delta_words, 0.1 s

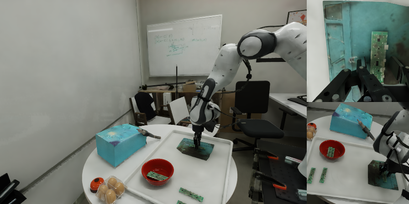R 271 568 880, 2 100 0, -49 0 -87, 45. Camera 590, -1 27 96, 100 5 0

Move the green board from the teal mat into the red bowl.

R left 3 down 1 tipleft 1 close 1
